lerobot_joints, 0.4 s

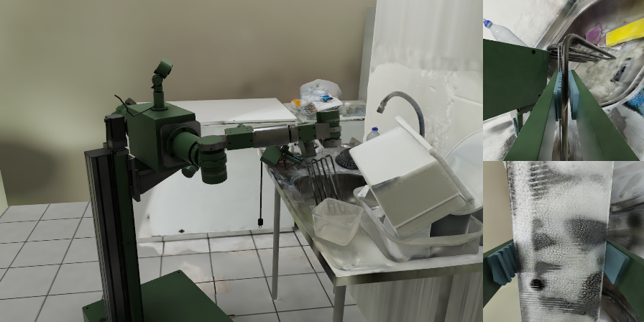R joints 6 60 -16 -80 123 25 49, 719 -112 77, 41 73 -55, -11 -56 -82, 74. L joints -126 -114 153 -89 1 64 15, 612 -222 71, 56 -71 -43, -77 -26 -59, 8. Torso joints 572. Base. Head -30 31. Camera -605 -1472 703, 55 76 -34, 81 -59 0
{"right_j1.pos": 5.8, "right_j2.pos": 59.6, "right_j3.pos": -15.8, "right_j4.pos": -79.7, "right_j5.pos": 123.4, "right_j6.pos": 24.8, "right_j7.pos": 48.9, "right_grip.pos": 85, "left_j1.pos": -125.9, "left_j2.pos": -113.8, "left_j3.pos": 153.1, "left_j4.pos": -89.4, "left_j5.pos": 1.0, "left_j6.pos": 64.1, "left_j7.pos": 15.3, "left_grip.pos": 9, "t1.pos": 571.5, "forward.pos": 0.0, "left.pos": 0.0, "turn_left.pos": 0.0, "pan.pos": -29.6, "tilt.pos": 31.5}

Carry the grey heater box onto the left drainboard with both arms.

{"right_j1.pos": 18.6, "right_j2.pos": 66.9, "right_j3.pos": -26.8, "right_j4.pos": -78.0, "right_j5.pos": 120.0, "right_j6.pos": 26.9, "right_j7.pos": 69.4, "right_grip.pos": 38, "left_j1.pos": -130.8, "left_j2.pos": -109.8, "left_j3.pos": 147.8, "left_j4.pos": -95.1, "left_j5.pos": -15.3, "left_j6.pos": 63.5, "left_j7.pos": 19.0, "left_grip.pos": 0, "t1.pos": 571.5, "forward.pos": 0.0, "left.pos": 0.0, "turn_left.pos": 0.0, "pan.pos": -29.6, "tilt.pos": 31.4}
